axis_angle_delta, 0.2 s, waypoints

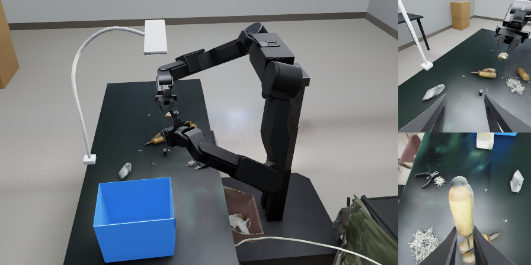R 424 -67 160, -2 71 -71, 100 7 4, 20. L 427 172 238, 51 -80 -32, -84 -54 2, 49. Camera 432 1384 1056, -9 -82 -56, -99 11 0

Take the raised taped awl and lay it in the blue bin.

right position: 0.2 3.0 0.9; rotation: 0.98 0.18 -0.10 8.8; gripper: 0.0
left position: 0.5 -0.6 1.5; rotation: 0.06 -0.05 -1.00 9.0; gripper: 5.0
